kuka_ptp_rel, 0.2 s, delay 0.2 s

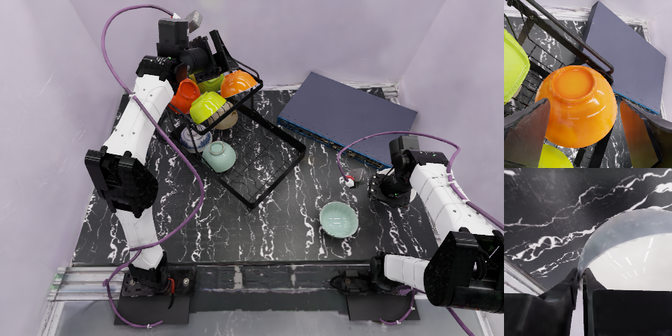R joints -7 72 49 -62 -1 -77, 198 -362 95, 10 -1 -99, 94 -34 10, 5. L joints -14 113 120 -35 18 -29, 518 112 320, 75 -49 -44, -20 -81 56, 70. Camera -126 25 850, 51 2 -86, 0 -100 -2

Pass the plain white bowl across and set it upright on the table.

R: PTP_REL {A1 -0.18, A2 -0.04, A3 0.08, A4 -0.07, A5 -0.15, A6 -0.18}
R: GRIP(0.0)
L: PTP_REL {A1 0.06, A2 -0.14, A3 -0.39, A4 0.30, A5 0.10, A6 -0.04}
L: GRIP(71.1)
